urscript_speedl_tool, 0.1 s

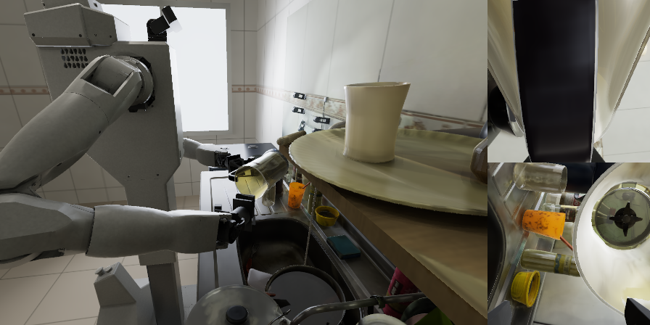R 29 436 738, 39 18 90, 1 -98 19, 73. L -5 381 940, 42 -7 -90, -9 -100 4, 24. Camera 784, 0 34 94, 100 0 0

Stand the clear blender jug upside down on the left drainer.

speedl(in_tool([0.003, -0.038, 0.010, 0.32, 0.12, 0.13]), a=5) # right
rq_move(1) # right
speedl(in_tool([-0.003, -0.006, -0.114, 0.27, 0.02, 0.38]), a=5) # left
rq_move(255) # left
